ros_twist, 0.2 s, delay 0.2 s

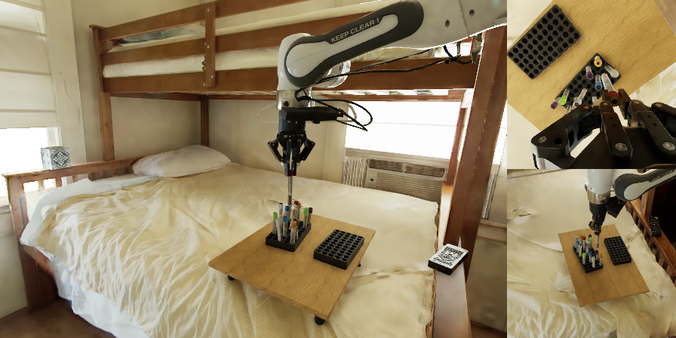R 650 1 447, 0 -3 -100, 49 87 -3, 16. Camera 194 599 617, 69 -69 -22, -70 -71 3

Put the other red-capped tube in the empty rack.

twist: {linear: {x: -0.072, y: -0.020, z: -0.155}, angular: {x: -0.01, y: 0.00, z: -0.01}}
gripper: {position: 0.000}
